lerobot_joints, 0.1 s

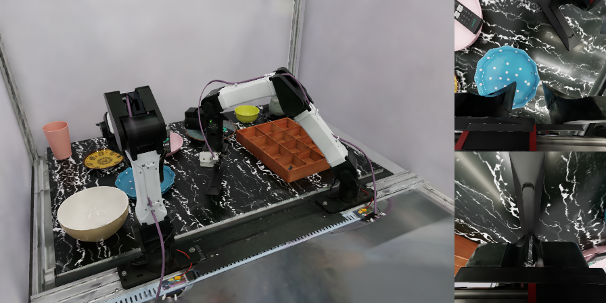R joints 46 131 109 -70 -8 -102, 312 7 37, -13 7 -99, 53 85 -1, 4. L joints 2 87 53 -38 42 63, 298 226 82, 25 -66 -71, -93 -37 2, 61. Camera -633 421 705, 78 -37 -51, -44 -90 0
{"right_j1.pos": 46.2, "right_j2.pos": 131.5, "right_j3.pos": 109.2, "right_j4.pos": -70.2, "right_j5.pos": -8.5, "right_j6.pos": -102.2, "right_grip.pos": 5, "left_j1.pos": 1.9, "left_j2.pos": 87.0, "left_j3.pos": 52.8, "left_j4.pos": -38.1, "left_j5.pos": 41.9, "left_j6.pos": 63.0, "left_grip.pos": 73}

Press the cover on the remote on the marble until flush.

{"right_j1.pos": 45.9, "right_j2.pos": 134.9, "right_j3.pos": 107.5, "right_j4.pos": -70.3, "right_j5.pos": -9.0, "right_j6.pos": -102.2, "right_grip.pos": 5, "left_j1.pos": 1.9, "left_j2.pos": 87.0, "left_j3.pos": 52.8, "left_j4.pos": -38.1, "left_j5.pos": 41.9, "left_j6.pos": 63.0, "left_grip.pos": 73}
